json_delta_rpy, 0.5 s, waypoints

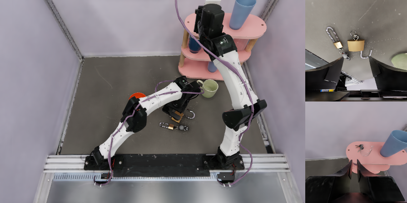R 507 -173 466, 99 -9 -13, -9 -100 1, 16. L 257 -95 79, 11 15 -98, 87 -50 2, 87. Camera -162 18 949, 49 3 -87, 0 -100 -4

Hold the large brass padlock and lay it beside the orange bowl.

{"right": {"grip": 0.17}, "left": {"position": {"x": -5.6, "y": 4.3, "z": -2.2}, "rotation": {"roll": 0.8, "pitch": 1.2, "yaw": -0.1}, "grip": 0.96}}
